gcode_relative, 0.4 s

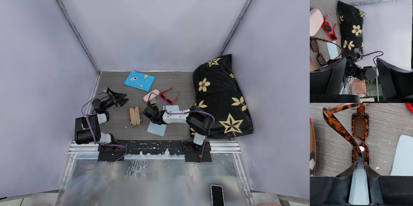R 244 10 49, 72 17 -68, 25 -97 1, 17. L 297 202 216, 63 -78 6, -11 -1 99, 72. Camera -179 -15 954, 50 1 -87, 0 -100 -1

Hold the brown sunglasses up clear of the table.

T1 G91 G1 X-15.6 Y9.4 Z47.1 A13.3 B-3.7 C2.9 S2.8
T2 G91 G1 X4.2 Y0.8 Z1.1 A0.2 B-0.4 C0.0 S71.8
